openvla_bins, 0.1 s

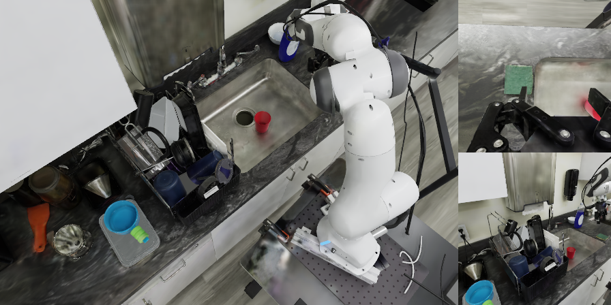R 378 -319 1338, 20 66 73, -76 57 -30, 88. Camera 1367, 0 -45 -89

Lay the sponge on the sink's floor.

133 128 138 128 129 128 255
